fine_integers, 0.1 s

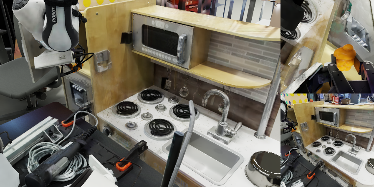R 441 339 242, 53 21 -82, -65 73 -22, 36. Camera -10 -490 650, 60 62 -51, 72 -70 0
44100,33893,24163,-9776,23427,-59,3562

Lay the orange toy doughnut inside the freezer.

45325,37522,23281,-9216,22844,484,3
